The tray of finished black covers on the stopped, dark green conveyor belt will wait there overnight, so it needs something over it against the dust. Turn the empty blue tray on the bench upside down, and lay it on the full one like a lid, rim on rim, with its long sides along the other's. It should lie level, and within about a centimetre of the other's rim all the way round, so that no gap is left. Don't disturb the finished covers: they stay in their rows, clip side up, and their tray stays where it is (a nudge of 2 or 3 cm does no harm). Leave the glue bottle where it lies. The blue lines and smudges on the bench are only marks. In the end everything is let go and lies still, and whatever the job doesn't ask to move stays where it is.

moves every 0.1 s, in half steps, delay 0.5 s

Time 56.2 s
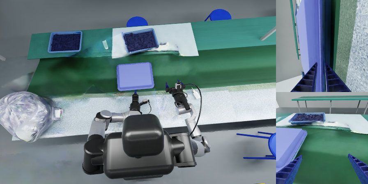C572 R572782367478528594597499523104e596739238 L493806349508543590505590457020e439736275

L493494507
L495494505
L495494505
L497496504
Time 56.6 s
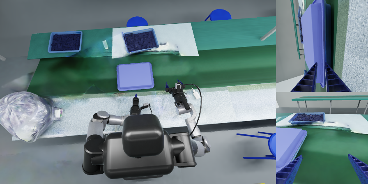C572 R572782367478528594597499523104e596739238 L495799339509543590505590456020e435736274

L497498504
hold
hold
hold
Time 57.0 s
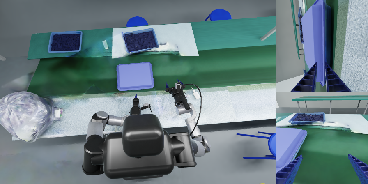C572 R572782367478528594597499523104e596739238 L494799339508543590505590457020e435737274

hold
hold
hold
hold
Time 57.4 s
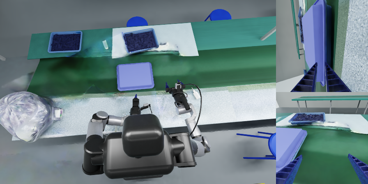C572 R572782367478528594597499523104e596739238 L494799340508543590505590457020e435737274

hold
hold
hold
hold
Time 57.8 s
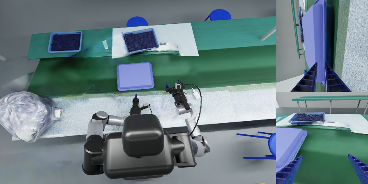C572 R572782367478528594597499523104e596739238 L494799340508543590505590457020e435737274

hold
hold
hold
hold
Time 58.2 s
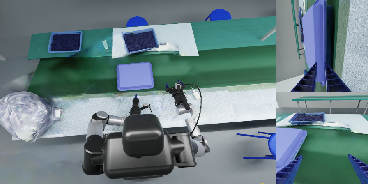C572 R572782367478528594597499523104e596739238 L494799340508543590505590457020e435737274

done
